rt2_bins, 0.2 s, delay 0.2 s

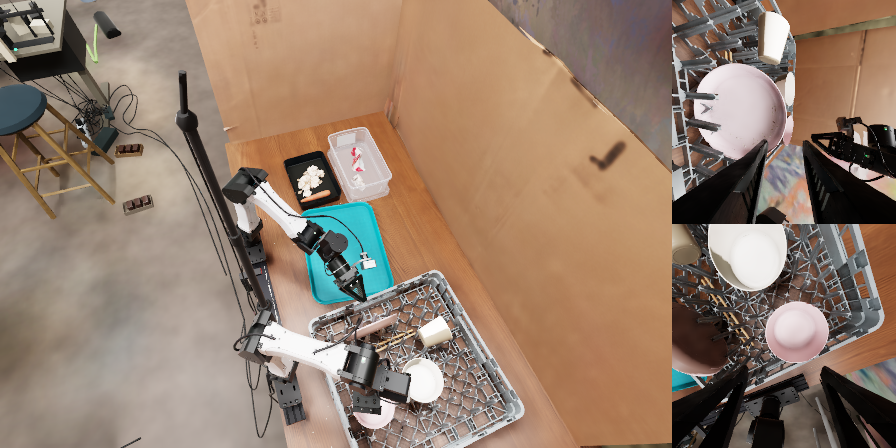R 217 -402 246, 14 -6 -99, -42 -91 0, 71. L 283 -156 225, 33 -88 -35, 5 -35 94, 38. Camera 91 -505 1277, 16 50 -85, 95 -31 0

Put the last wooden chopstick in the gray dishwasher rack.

0 128 128 128 128 128 128 51 127 130 132 128 129 127 103
